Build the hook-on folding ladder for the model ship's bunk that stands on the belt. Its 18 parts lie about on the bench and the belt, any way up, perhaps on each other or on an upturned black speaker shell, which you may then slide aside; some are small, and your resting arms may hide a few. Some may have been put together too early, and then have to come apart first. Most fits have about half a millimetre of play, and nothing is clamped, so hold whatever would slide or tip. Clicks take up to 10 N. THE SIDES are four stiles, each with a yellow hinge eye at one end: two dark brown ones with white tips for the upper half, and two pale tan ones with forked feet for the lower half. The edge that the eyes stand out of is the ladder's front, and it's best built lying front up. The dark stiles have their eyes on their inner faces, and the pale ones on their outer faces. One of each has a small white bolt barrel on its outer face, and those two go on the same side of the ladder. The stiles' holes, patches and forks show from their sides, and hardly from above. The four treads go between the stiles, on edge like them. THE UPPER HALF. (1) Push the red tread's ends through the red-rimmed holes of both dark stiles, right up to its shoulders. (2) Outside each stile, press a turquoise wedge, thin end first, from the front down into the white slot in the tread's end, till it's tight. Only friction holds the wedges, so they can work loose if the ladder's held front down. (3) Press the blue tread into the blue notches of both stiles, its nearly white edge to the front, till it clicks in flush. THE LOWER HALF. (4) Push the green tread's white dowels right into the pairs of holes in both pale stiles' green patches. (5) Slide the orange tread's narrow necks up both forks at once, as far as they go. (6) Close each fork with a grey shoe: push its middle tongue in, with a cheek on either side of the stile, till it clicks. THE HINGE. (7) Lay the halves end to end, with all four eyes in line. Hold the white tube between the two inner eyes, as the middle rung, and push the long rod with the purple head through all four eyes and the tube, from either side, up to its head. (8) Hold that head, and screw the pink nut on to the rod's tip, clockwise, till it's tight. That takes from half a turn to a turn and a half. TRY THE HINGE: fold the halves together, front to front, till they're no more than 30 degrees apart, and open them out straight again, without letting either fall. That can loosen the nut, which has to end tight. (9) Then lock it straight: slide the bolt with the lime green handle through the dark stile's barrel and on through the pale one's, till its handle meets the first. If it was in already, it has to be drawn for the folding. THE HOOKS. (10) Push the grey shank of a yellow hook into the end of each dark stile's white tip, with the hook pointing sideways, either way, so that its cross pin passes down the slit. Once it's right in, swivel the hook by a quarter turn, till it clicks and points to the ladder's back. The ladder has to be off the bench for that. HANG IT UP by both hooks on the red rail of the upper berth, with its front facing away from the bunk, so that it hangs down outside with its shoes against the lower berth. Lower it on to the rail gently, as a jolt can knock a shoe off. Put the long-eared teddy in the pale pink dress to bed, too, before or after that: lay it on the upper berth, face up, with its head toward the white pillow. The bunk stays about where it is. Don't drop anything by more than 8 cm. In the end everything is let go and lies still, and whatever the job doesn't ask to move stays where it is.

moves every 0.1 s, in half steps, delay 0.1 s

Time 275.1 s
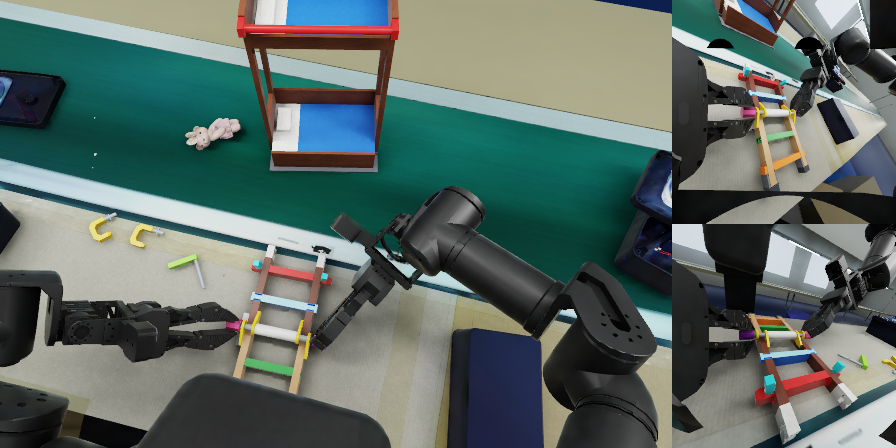C566 R490711281437547438510584553020e574639265 L452710290577562517484544412022e352607258

R502500499500500500519 L498504492524500496490
R506500498500500500515 L499504490524500496490
R512500497500500500506 L501502496524500496490
R511498495515502496500 L501500496512500497490
R508492492530502494500 L500502494
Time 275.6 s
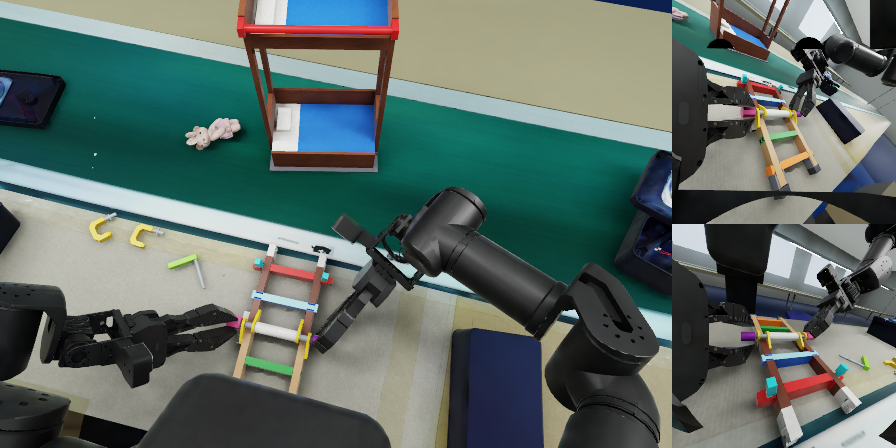C566 R492712280438551440512581557037e578638262 L452709290579555529486562423022e352608257

R501486489542500495500 L501500496
R500494492553500490500 L501502496
R497494490556498491500 L501502496
R497496490556498491500 L501500496
R500500492555500489500
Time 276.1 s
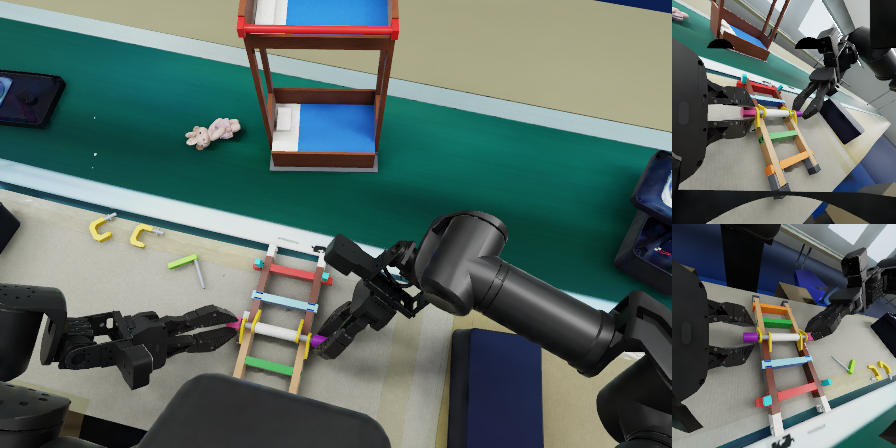C566 R492711280444578472518545588037e590637252 L452709290579555529486561422022e352608257

R500500492555500489500
R500502494557498489500e523522446
R500504492555498489500e517528448
R497504488554498492500
R498506486553498490500
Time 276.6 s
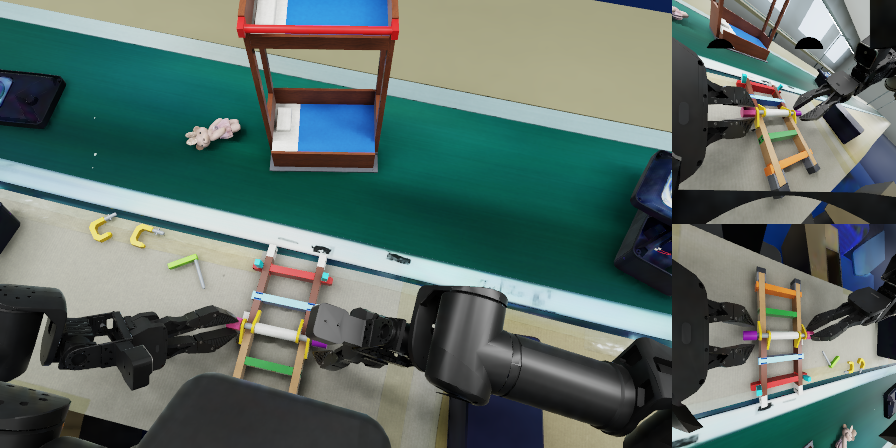C566 R493712283453586518520491598037e595641241 L452709290579555529486561422022e352608257

R498506486553498488500
R498506486553498488500
R499504490543498491500
R497502490531498494500
R491502498515500496500
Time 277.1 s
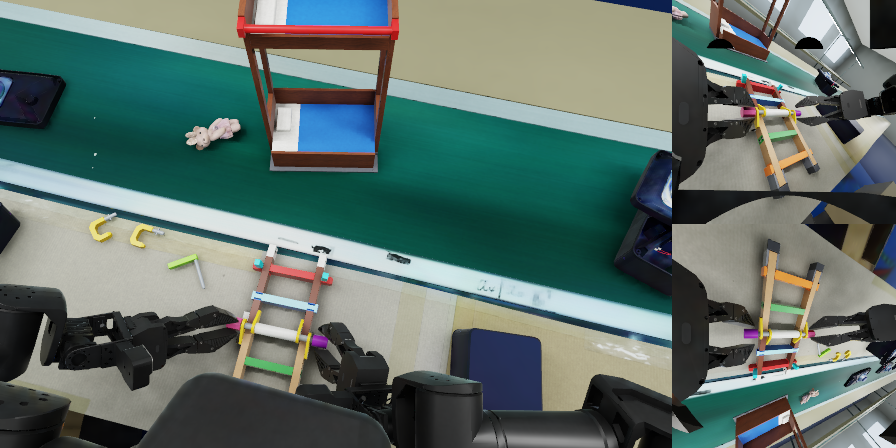C566 R493711284461573555517447583037e595646236 L452709290579555529486561422022e352608257

R484506494
R488500501501500502474
R498500501501500502474
R502500499500500500480
R503500503500500500492
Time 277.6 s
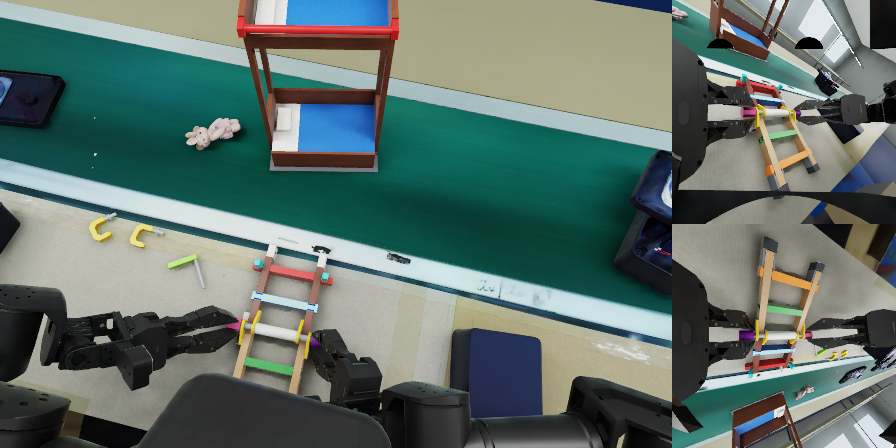C566 R491712283460573556517446583020e593648237 L452709290579555528486561422022e352608257

R503496512480500503492
R503492518461500508492
R506494521441502513490
R506496521427504515490e504460540
R508500521426504516490e492466550
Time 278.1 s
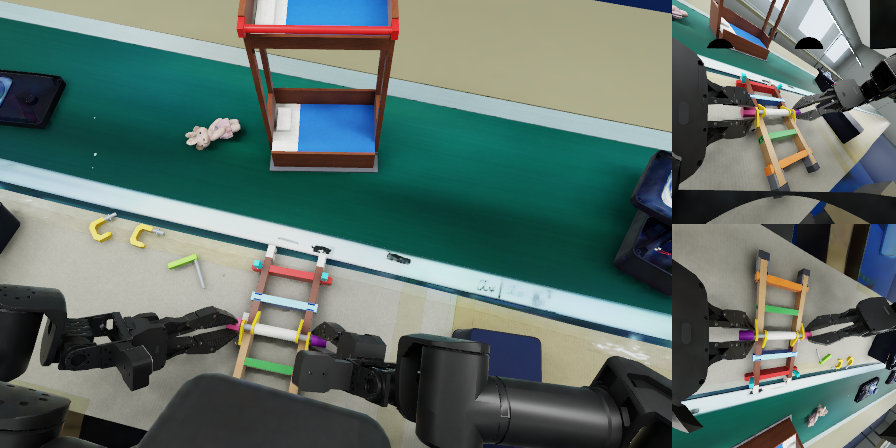C566 R490712283454585526518480596020e594643240 L452710290579555528485561422022e352608257

R508502521425504514490
R507506517423504514490
R506510515423504514490
R505510509424504512490
R503510505424502512490
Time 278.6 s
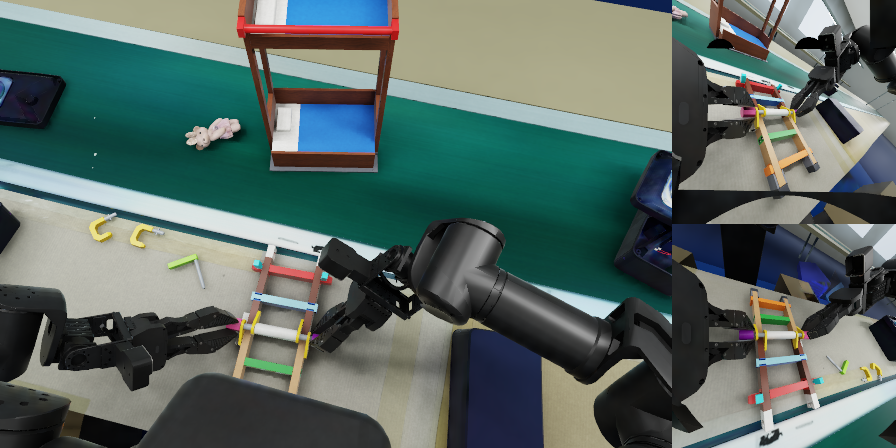C566 R490712282441570459514559580020e586639255 L452709290579555528486561422022e352608257

R501502498437502511490
R500496494450502507490
R500496494474500503490
R498500499492500500490e488510503
Re497510497
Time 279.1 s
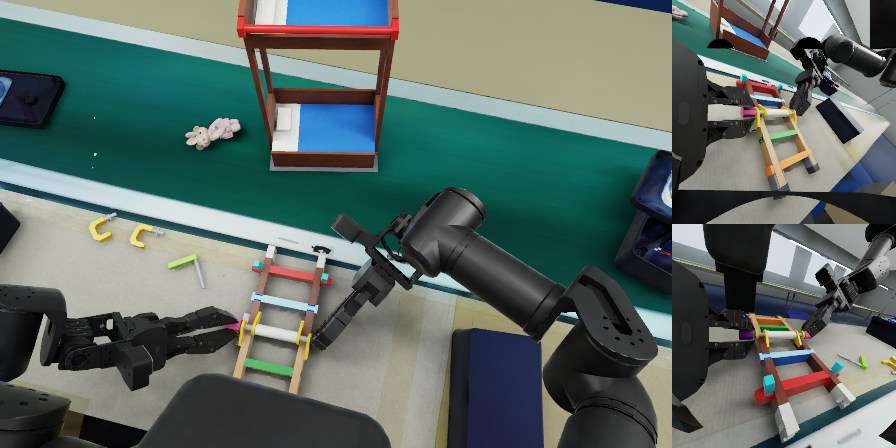C566 R491711281437547438510584554020e575640264 L452709290579555528486561422022e352608257

hold
hold
hold
hold
R500500500500500500519 L501498504490500503490
R502500499500500500519 L502496508478500504490
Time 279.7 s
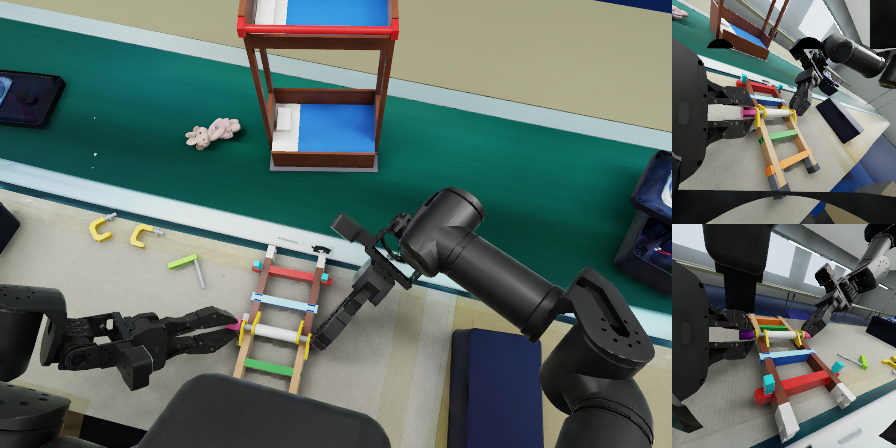C566 R490711281437547438510584553022e575641263 L452710290578556527485558420022e352608258

R508500498500500500515 L501496504474500505490
R512502499500500500506 L498500501474500505490
R511498495515502496500 L498500501486502504490
R508494492531502492500
R504488491544500493500
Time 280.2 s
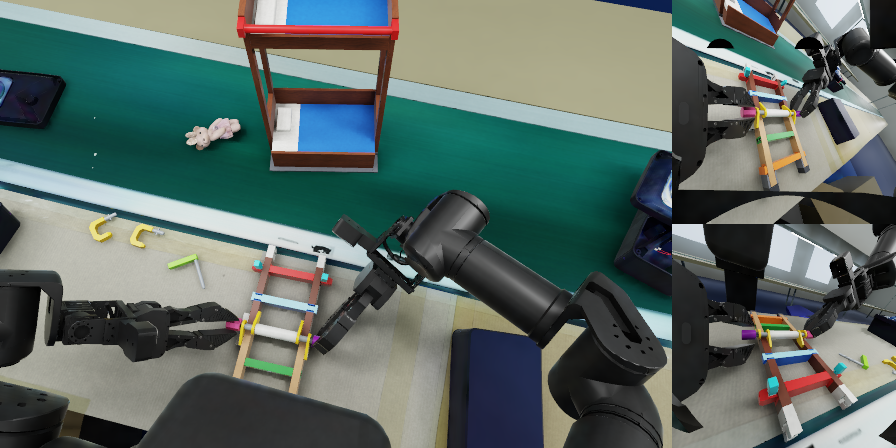C566 R492711280438553442512580559037e578640261 L452709290576562517484544412022e352607258

R500494494553498490500
R502496491555498489500
R502496491556500491500
R502500491556500491500
R500502492555498489500
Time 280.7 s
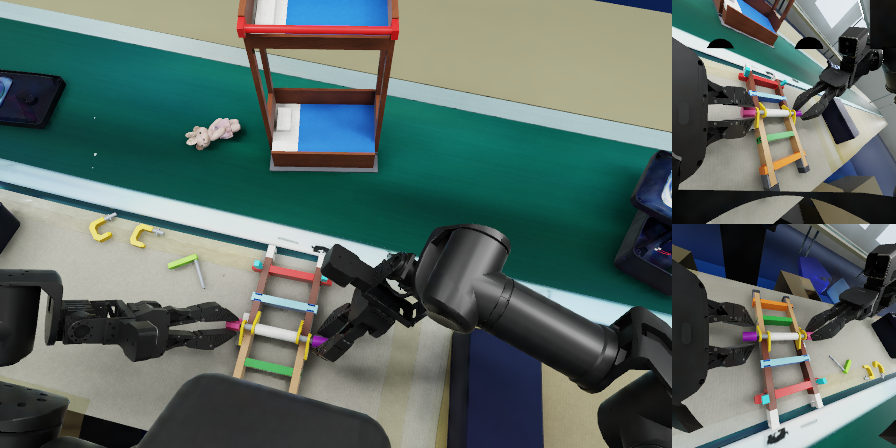C566 R492711280445581480519535592037e591640248 L452709290576563516483544412022e352607258

R501502496557498489500e522520449
R502502493557500489500e517524448
R499504490555500489500
R499506488555498488500
R501508489555498488500
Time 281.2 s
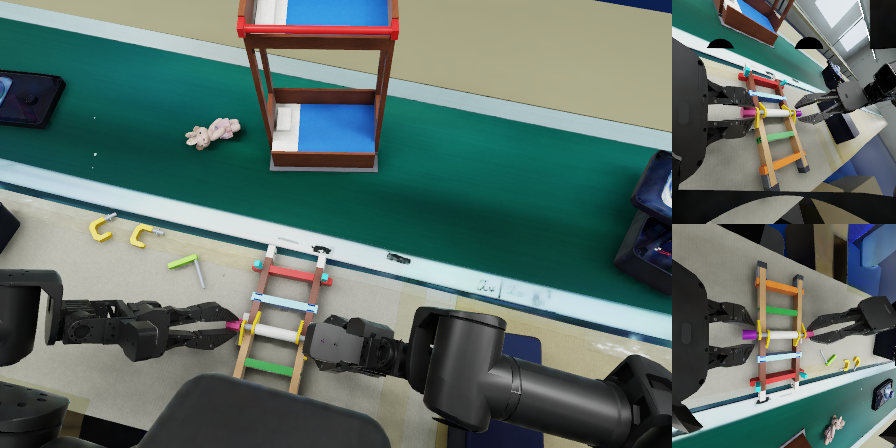C566 R492712283455585528520480596037e595644237 L452709290576563516483544412022e352607258

R501508487553498488500
R502506491541498489500
R501502496531498492500
R495498503520500497500
R487502499
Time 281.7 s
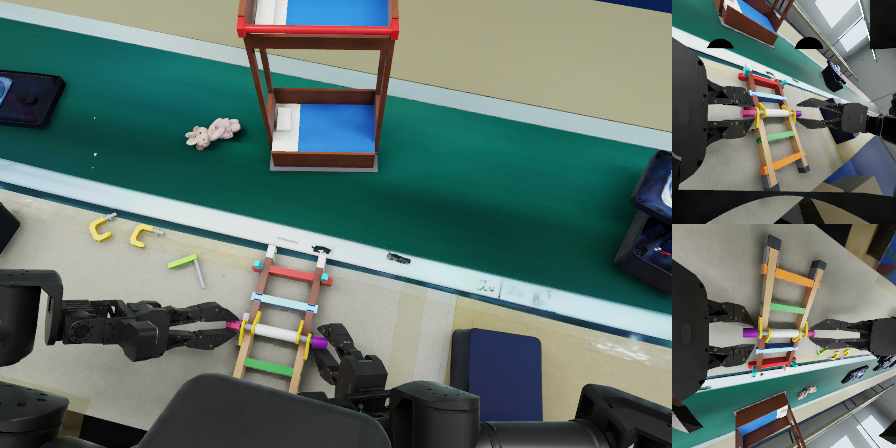C566 R492712283461573556517446583037e594648234 L452709290576563516483544412022e352607258

R490500503500500500474
R497498505500500500474
R502500501499500498480
R503500503502500499491
R503496512481500505491
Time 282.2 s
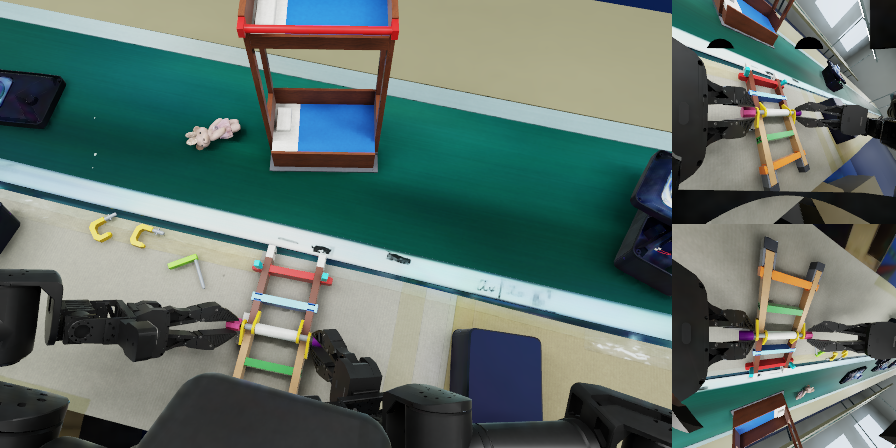C566 R491712283461573556516446583021e593649235 L452710290576563516483544412022e352607258

R503492520461500508491
R506492523441502512490e509464533
R506496523429502515490e501464543
R508500523426504516490
R508504521425504514490
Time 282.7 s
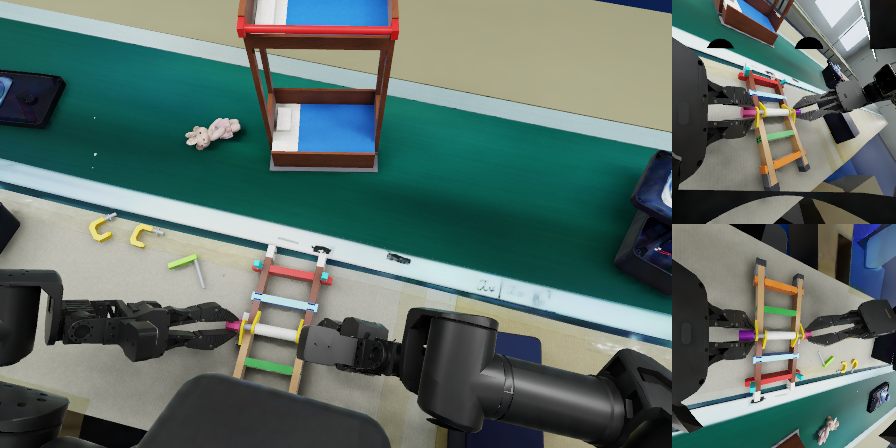C566 R490712283450586507518503598020e592643243 L452710290576563516483544412022e352607258

R507506517425504514490
R506510515425504514490
R505510509423504512490
R503510505423502512490
R502502499436502509490
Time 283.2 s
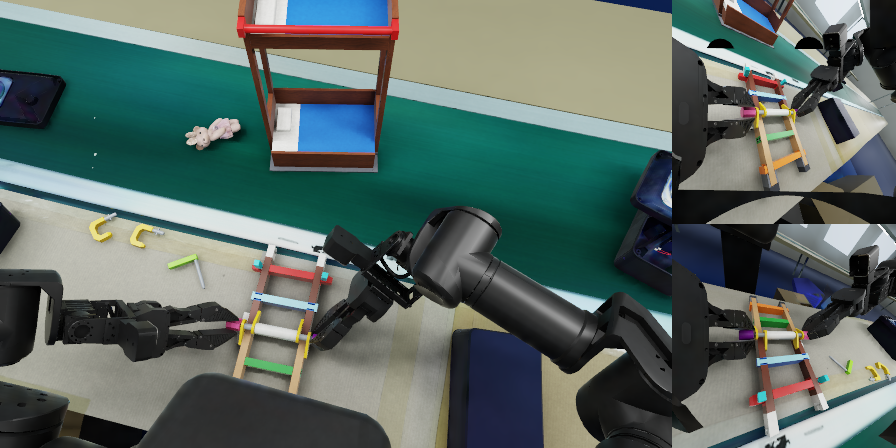C566 R490711282438560449512571570020e583641257 L452709290576563516483544412022e352607258

R502496493452502505490
R500498494474500503490
R499502498492500500490
hold
hold
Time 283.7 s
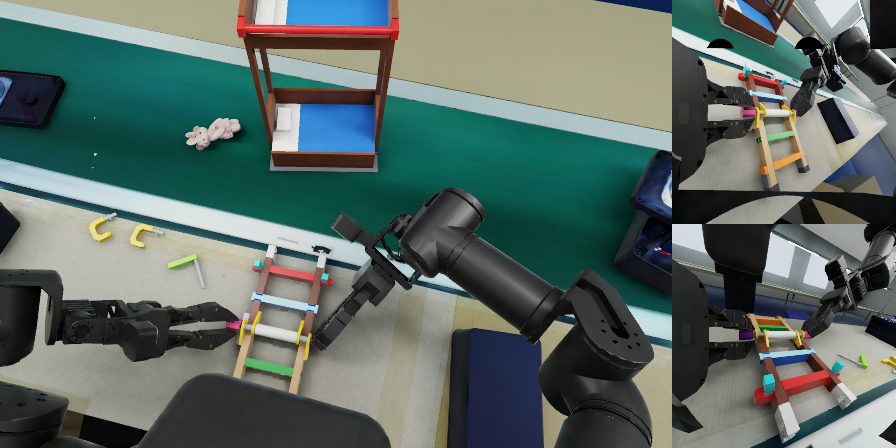C566 R490711281437547438510584553020e574641263 L452709290576563516483544412022e352607258

hold
R502500499500500500519 L499502496512500497490
R502500499500500500519 L498504492524500496490
R508500498500500500515 L499504490524500496490
R512500499502500499506 L501500496523500494490
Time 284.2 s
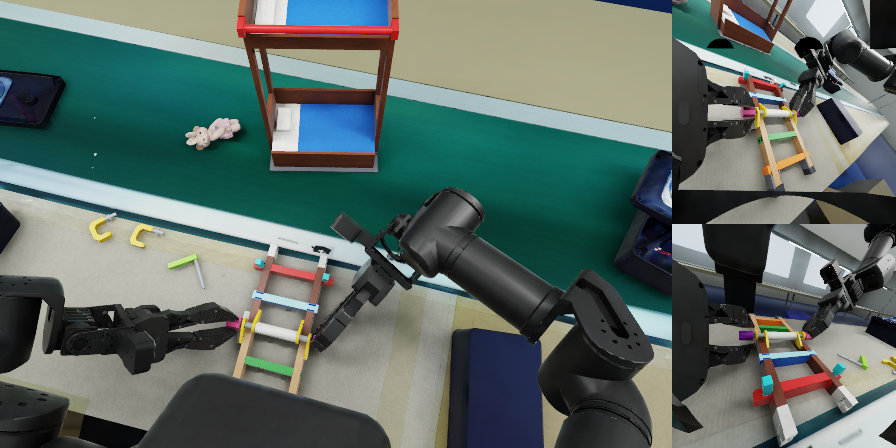C566 R491711280437546438510584553037e576641262 L452710290578557525485557419022e352607258

R511496495515500496500 L501500496514500496490
R506492492530500494500 L500502494
R502488491544500493500 L500500494
R502496491553500490500 L500500494
R500496492556500491500 L501500496
